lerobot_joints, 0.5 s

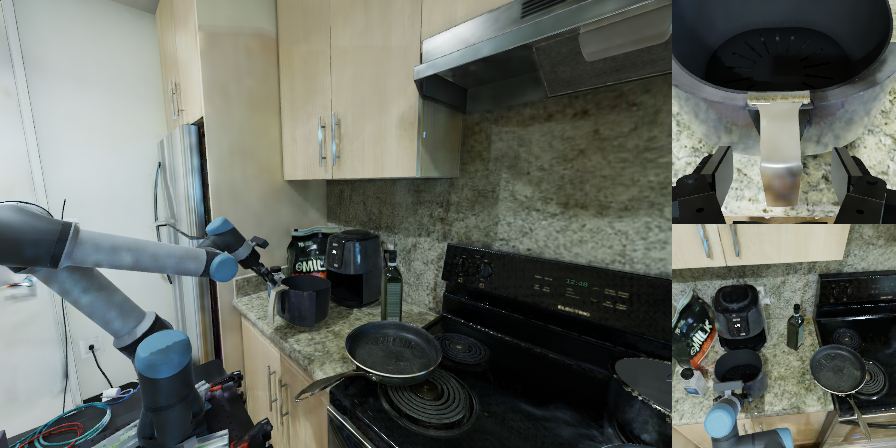R joints -172 -120 141 -147 -92 3, 361 173 204, 60 4 -80, 6 -100 0, 55. Camera -30 -754 568, 60 78 -15, 79 -61 -1
{"j1.pos": -172.4, "j2.pos": -120.3, "j3.pos": 140.9, "j4.pos": -147.5, "j5.pos": -92.4, "j6.pos": 3.3, "grip.pos": 65}

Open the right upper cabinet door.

{"j1.pos": -181.0, "j2.pos": -120.9, "j3.pos": 139.3, "j4.pos": -182.1, "j5.pos": -84.0, "j6.pos": -1.4, "grip.pos": 65}
